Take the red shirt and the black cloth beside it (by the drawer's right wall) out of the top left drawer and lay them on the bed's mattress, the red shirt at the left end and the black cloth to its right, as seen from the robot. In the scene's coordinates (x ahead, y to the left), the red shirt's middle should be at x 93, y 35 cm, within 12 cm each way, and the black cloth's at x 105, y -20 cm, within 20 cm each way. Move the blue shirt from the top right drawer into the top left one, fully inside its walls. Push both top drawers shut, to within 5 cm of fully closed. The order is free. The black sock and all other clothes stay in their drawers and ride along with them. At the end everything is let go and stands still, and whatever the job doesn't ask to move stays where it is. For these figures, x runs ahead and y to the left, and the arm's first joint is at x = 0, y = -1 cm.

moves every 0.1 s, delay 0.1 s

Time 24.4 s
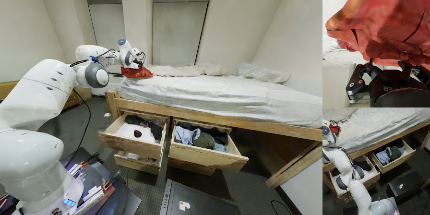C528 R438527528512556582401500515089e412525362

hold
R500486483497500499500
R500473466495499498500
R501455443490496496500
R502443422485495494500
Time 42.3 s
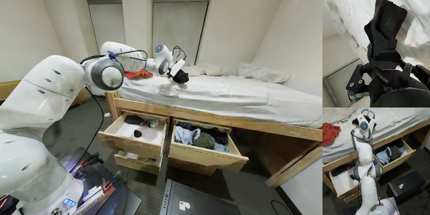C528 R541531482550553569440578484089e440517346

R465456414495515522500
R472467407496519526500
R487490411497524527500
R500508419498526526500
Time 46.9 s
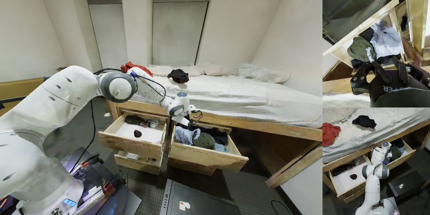C528 R568632414531592523425509566061e456530341

R525561508502501497500
R531577512503502496500
R527573513504501496500
R522562514504501496500
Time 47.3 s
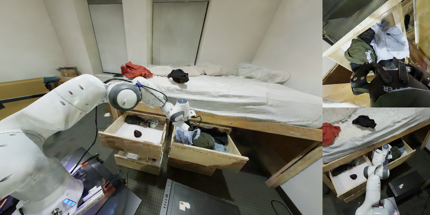C528 R573650414533592523426510567061e460542343

R516547514503501497500
R513535515503501497500
R510529515503501498500
R509528514503501498500
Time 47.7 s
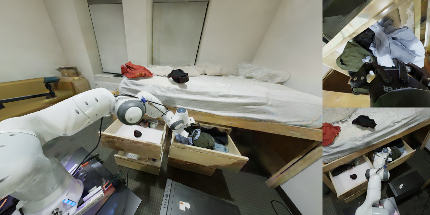C528 R575663416535591524426510566061e463557343

R507529512503501499500
R506529510
R505528509
R504526508
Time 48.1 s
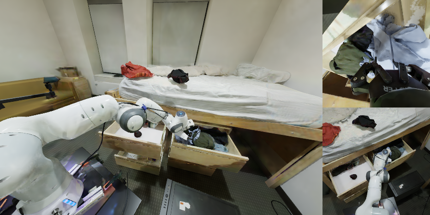C528 R576671418535590526426510566061e464567343

R501522506
R499517504500501501500
R498512503499501501460
R499509502499501502460
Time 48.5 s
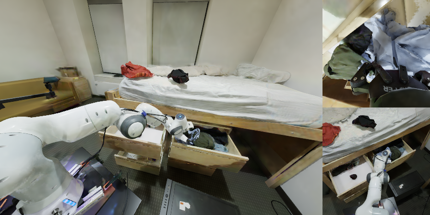C528 R577675419536589527426510567059e464573342

R499507501499501502460
R499505500499501501460
R500505499499501501460
R499506499499501501469
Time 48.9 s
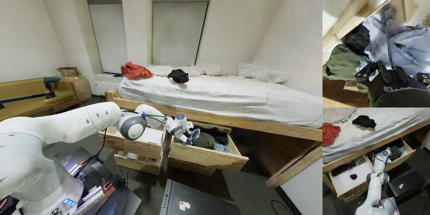C528 R577675419536589527426510566027e464575342

R499506499499501501478
R499505499499501501487
R498505500499501501490
R498504500499500500491
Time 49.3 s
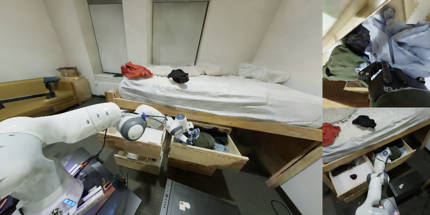C528 R577676419535590526426509567009e464576341

R498504499499500500491
R498503499
R498503499
R498503499
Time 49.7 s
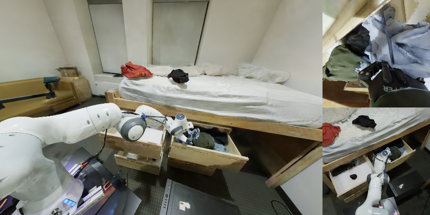C528 R577677419535590526426510567008e464576341

R498502499
R499502499
R499502499
R499502499
R499502499
R499502499
R499502499
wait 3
R496493496499500501492
R493485492499500502492
R491471489498500503492
R489458486498500503492
R488443485498500503492
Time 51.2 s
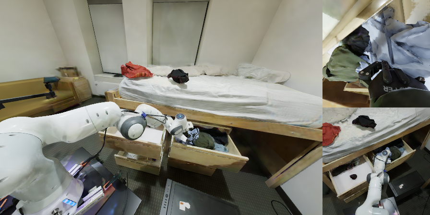C528 R576675418534590525427509567008e464573342

R488432483498500503492
R485422483498500503492
R481416485499500503492
R475407487499499503492
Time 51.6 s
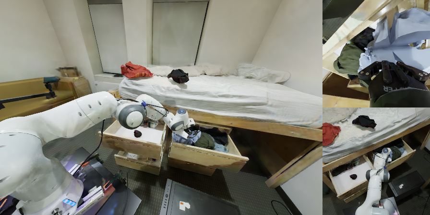C528 R575661415532592522427509568008e463555343

R469401488499498502492
R465394489499498502492
R462390489499497502492
R463398489500497501492
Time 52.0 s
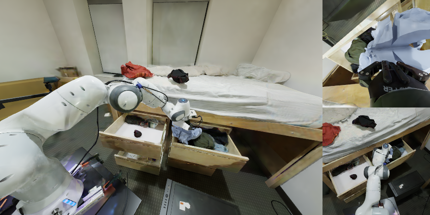C528 R570637414531593521427509567008e458535341

R466408489
R474435490
R481457493
R487474495
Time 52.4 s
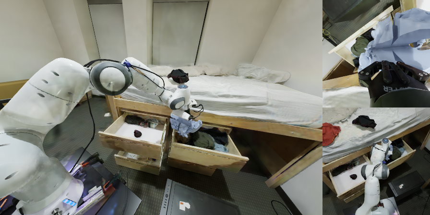C528 R565618412529593521426508566008e452520339

R491482497
R493483499
R494480501502499498492
R496478502503499498492
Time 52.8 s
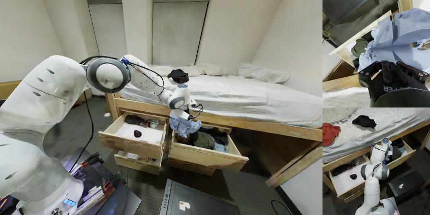C528 R563619411528594520426508566008e451518338

R496477503503499498492
R496478503503499498492
R496482502502499498492
R497489501
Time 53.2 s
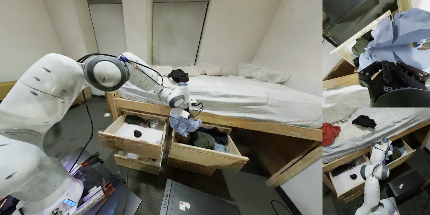C528 R563615411529593521426508566008e450517337

R499497500
R501502500
R502505500
R503504501
